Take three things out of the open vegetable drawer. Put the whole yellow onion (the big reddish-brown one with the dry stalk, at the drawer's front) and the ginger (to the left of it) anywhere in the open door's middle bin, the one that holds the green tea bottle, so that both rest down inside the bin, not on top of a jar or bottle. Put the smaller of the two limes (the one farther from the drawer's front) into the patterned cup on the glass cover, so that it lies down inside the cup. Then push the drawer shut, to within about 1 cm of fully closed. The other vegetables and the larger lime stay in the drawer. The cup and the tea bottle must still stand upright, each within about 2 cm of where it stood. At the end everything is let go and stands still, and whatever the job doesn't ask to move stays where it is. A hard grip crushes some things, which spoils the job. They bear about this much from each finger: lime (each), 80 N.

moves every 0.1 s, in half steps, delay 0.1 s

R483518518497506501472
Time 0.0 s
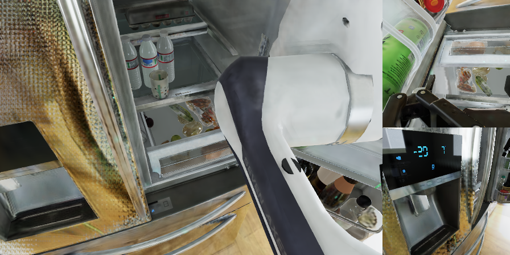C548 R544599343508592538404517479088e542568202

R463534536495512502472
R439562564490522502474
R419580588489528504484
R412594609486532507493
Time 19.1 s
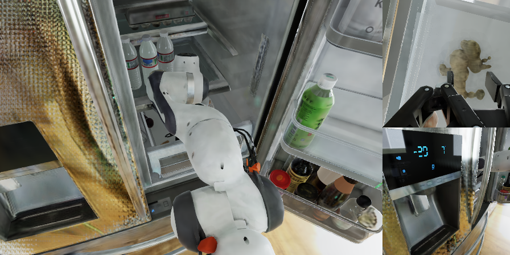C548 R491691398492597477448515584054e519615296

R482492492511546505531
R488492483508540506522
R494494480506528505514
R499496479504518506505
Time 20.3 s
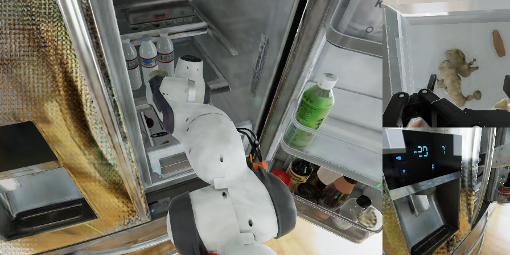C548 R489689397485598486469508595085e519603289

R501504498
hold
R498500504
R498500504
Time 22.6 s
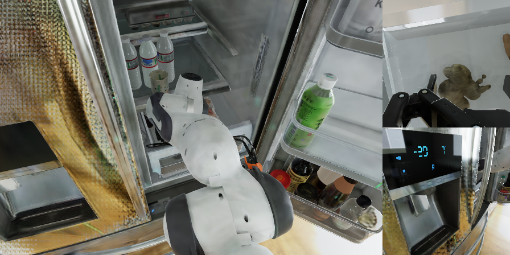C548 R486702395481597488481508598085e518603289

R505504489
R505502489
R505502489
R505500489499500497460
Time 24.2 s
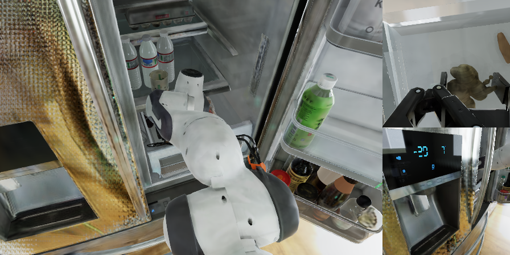C548 R487696396481598492477503597060e518600287

R498488508502494505490
R497490507502494505490
R495490506502494505490
R495490506502494505490
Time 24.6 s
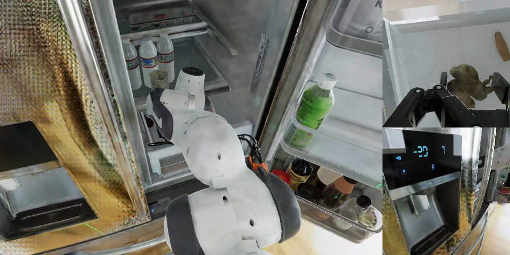C548 R487696396481598493475503597060e519599287

R495490506502496505490
R493492506
R493494506
R494496504
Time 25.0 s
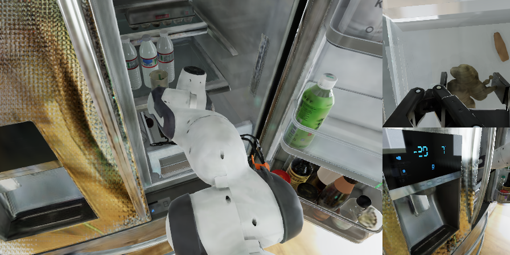C548 R487695397480598493473502596060e519599286

R494500504
R497502503
hold
hold
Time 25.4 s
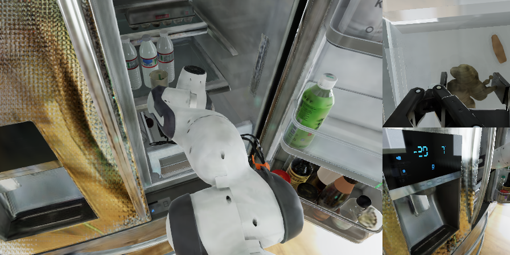C548 R486694397479598493474501596060e519599287

hold
hold
hold
hold
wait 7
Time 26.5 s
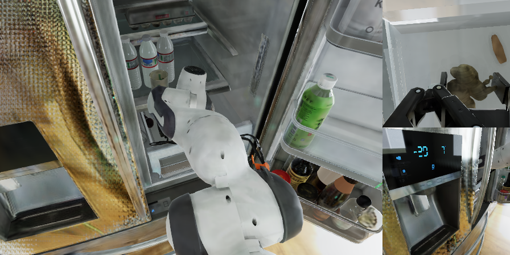C548 R486695397479598493474501596060e519599287

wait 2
R503472508505494503490
R503448517513488506490
R506418520520482509490
R509400518525478512490
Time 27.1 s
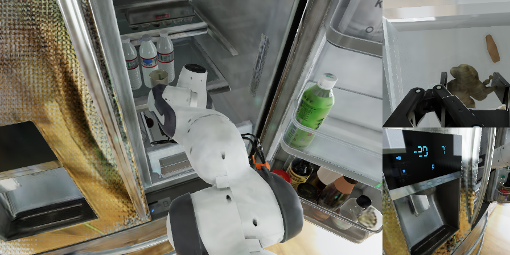C548 R487691400477597497469496595060e520598286

R514386504529476513490
R515382492531476514490
R518390471532476512490
R520396456532478512490
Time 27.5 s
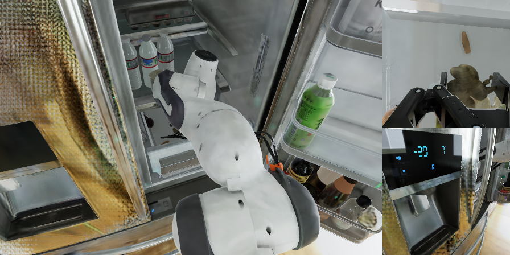C548 R489674406471595509459479589060e523591281

R524406438534480512490
R528412425537480511490
R537416407540482510490
R542416391542482509490
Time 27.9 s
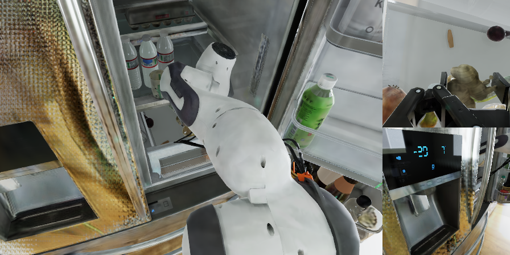C548 R493659403463590524453460578060e528581269

R551416371546484506490
R558414357547486502490
R565418341550490497490
R568420331549492494490
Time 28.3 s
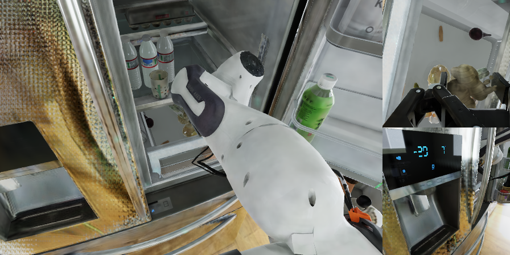C548 R501645393457580542450440563060e532571249

R574426322547496489490
R579428316546500486490
R585432317543504483490
R587434318541506479490
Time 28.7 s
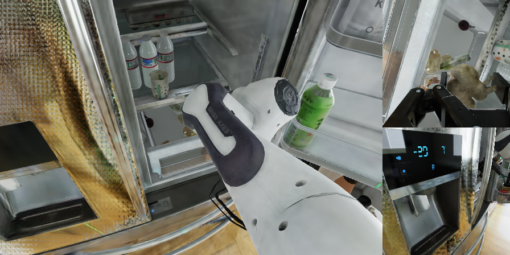C548 R512631375461569560447429546060e536566221

R593434318536510475490
R597434320534514469490
R604434323528518462490
R606434329525524461490
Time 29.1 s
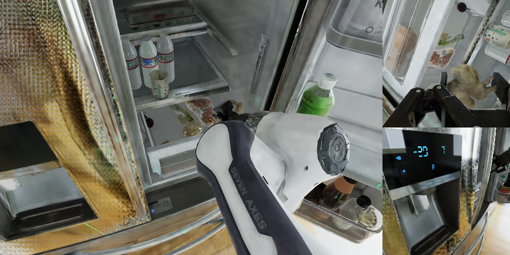C548 R526618355471561574441428536060e535572193

R614438339519530458490
R619442348512532459490
R628450366506534459490
R635452384501536459490
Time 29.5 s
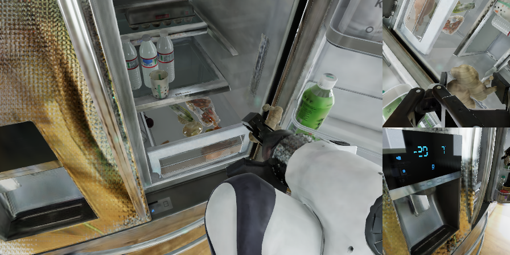C548 R543604336493556582432437538060e523585172

R649458412494536460490
R657462436489536462490
R664468470484532468490
R668470499480528471490
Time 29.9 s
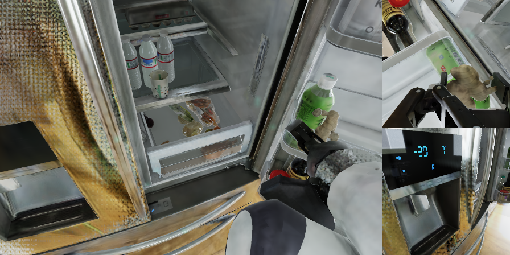C548 R565595325518556581429450550060e510591170

R664484532478518476490
R658498558475510482490
R643520582476502489490
R630534596479496493490
